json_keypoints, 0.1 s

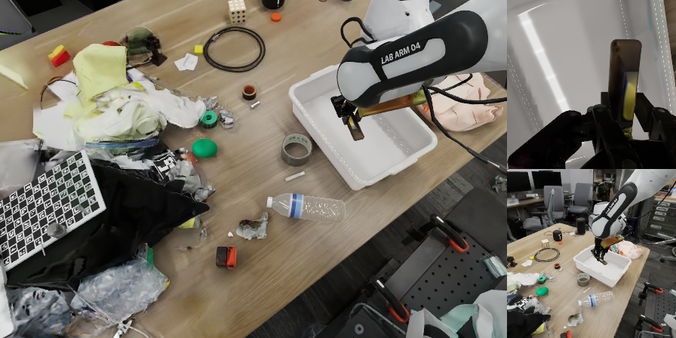R 533 -87 152, -2 -1 -100, 43 90 -1, 27. Camera 310 406 826, 35 -28 -89, -62 -78 0
{"arm": {"points": [535.1, -85.7, 271.6, 523.2, -107.7, 151.9, 543.1, -65.5, 151.3]}}

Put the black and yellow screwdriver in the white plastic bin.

{"arm": {"points": [572.3, -119.9, 260.9, 568.2, -129.3, 140.9, 575.7, -110.7, 140.9]}}
